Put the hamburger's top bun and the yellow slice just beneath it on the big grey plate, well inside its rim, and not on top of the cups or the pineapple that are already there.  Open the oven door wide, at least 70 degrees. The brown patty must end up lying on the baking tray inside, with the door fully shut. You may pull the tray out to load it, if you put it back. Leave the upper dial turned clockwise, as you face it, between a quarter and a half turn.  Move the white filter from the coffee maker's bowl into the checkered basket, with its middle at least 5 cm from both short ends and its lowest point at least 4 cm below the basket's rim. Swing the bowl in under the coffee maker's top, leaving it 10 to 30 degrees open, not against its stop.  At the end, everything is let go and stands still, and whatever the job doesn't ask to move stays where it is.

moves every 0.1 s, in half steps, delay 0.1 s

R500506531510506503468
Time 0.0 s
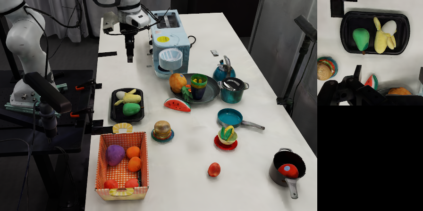C540 R466678533495600504489496599088e356570538

R502510561519512505468
R503512572523512506471
R503510567521514506481
R501508568522514508491
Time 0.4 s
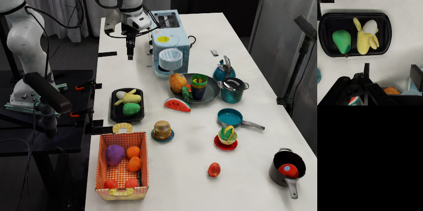C540 R466680545492598517497483599061e359570538

R503508569522512505500
R504510568522512505500
R504510568522514505500
R504512568522514505500
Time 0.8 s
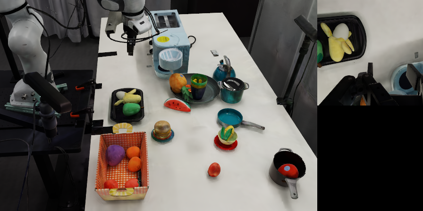C540 R466682559490594533508468594056e363570538

R504512568522514505500
R503512569523514506500
R503510569522512505500
R504510568522512505500
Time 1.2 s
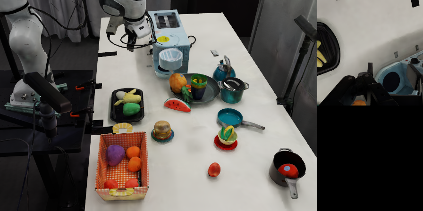C540 R466684574490587549519454586056e367570539

R503512569522514505500
R504512568522514505500
R504512568522514505500
R504510571522514505500
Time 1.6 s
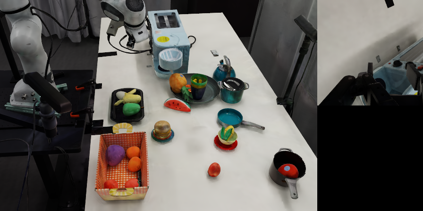C540 R466687588492577563530442576056e371570541

R504510568520512504500
R504512568520512504500
R506512569522514505500
R505512566522514505500
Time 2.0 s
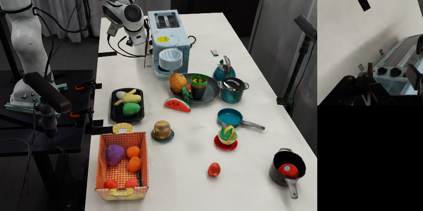C540 R466689603495566575540433562056e376571543

R504512568522514505500
R504510571522514505500
R504510568522514505500
R504510568522514505500
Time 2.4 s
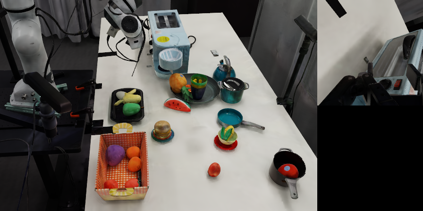C540 R467691617500553585549426546056e383573547

R507508568523514503500
R505510563520512504500
R504506539512508502500
R504502529510506500500
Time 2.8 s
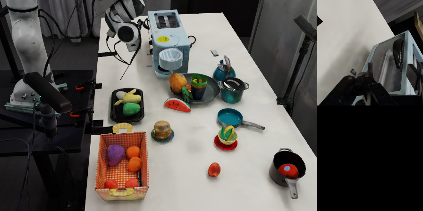C540 R467694630507541591555422531056e389575551

R504498529510506500500
R502506535512506502500
R503506528509506502500
R504500521507504501500
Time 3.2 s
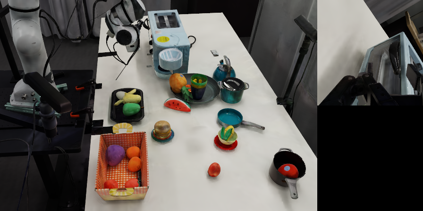C540 R467694636510534593558421523056e392577553

R502500517504504501500
R502500517
R502502517504502501500
R505502517506504499500
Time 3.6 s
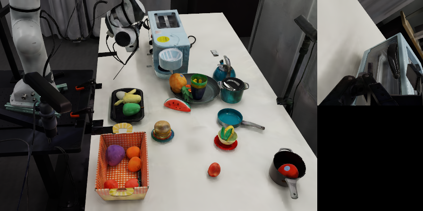C540 R467695639512531594559421519056e394578554

R504502514506504499500
R501502508
R500498503
hold
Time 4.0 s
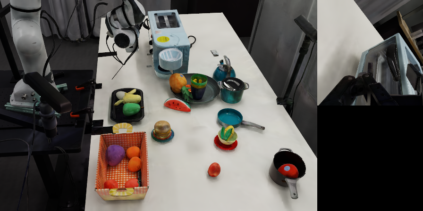C540 R468695641513529595559421516056e395579556

hold
R507502529
R513508557
R514514571
R510512542
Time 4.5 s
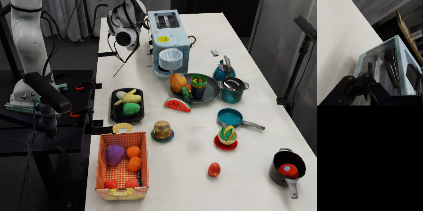C540 R469696649513529595559421516056e397580558

R511504524
R508502525
R508506535
R506508528
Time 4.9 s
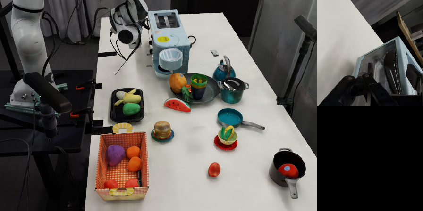C540 R471697656513529595559421516056e400582561

R506504518
R506502515
R505504517
R505504517
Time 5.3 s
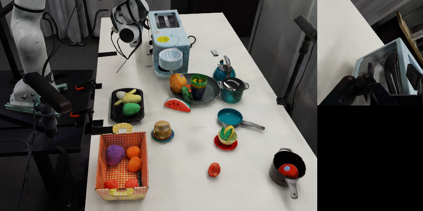C540 R471698660513529595559421516056e401584563

R504504514
R503502513
R504502508
R502502504
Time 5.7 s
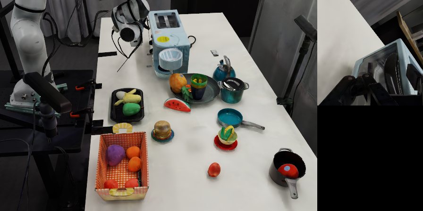C540 R472698662513529595559421516056e402585564

hold
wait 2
R501516511
R501532524
R501532521
